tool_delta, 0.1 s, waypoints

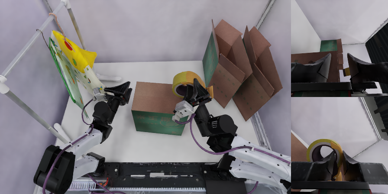R 152 552 401, -37 -38 85, 62 -78 -7, 26. L -118 691 491, 30 -8 95, -2 -100 -7, 55. Camera 953, -4 85 53, 100 5 0

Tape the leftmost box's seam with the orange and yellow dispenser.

R536454521498514494474 L500501500500500500501
